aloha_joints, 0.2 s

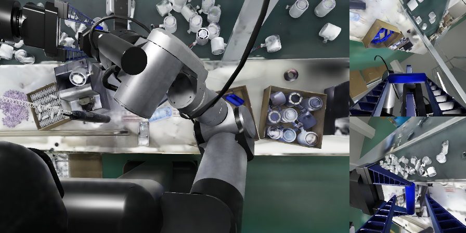R joints -44 -22 15 -135 -42 96 -23, 395 20 381, 57 58 -58, 12 -76 -64, 59. L joints -49 49 -19 -91 113 77 4, 394 32 377, -3 -87 -49, 80 -31 51, 68. Camera 154 -198 855, 10 6 -99, 0 -100 -6
[-0.847, 0.859, -0.333, -1.583, 1.979, 1.339, 0.072, 0.66, -0.759, -0.378, 0.268, -2.364, -0.729, 1.674, -0.400, 0.57]

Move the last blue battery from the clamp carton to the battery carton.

[-0.847, 0.859, -0.333, -1.583, 1.979, 1.338, 0.072, 0.26, -0.753, -0.372, 0.287, -2.364, -0.710, 1.665, -0.399, 0.57]
